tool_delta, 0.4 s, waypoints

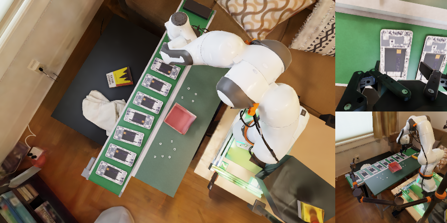R 50 1105 460, 1 100 0, -38 1 -93, 89. Camera 1407, 0 100 10, 100 0 0

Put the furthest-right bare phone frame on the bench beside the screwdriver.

R489494532499498499500
